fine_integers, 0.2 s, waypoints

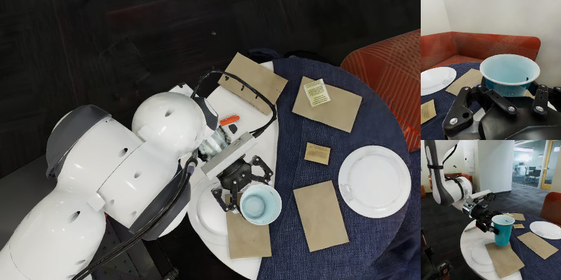R 479 -76 115, 13 -96 -25, -99 -14 -1, 83. Camera 372 -24 1359, 7 12 -99, 86 -51 0
47908,-7580,11543,15048,-13182,11721,8303

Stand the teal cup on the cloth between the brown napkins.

48471,-19859,12252,14933,-13599,12075,8296
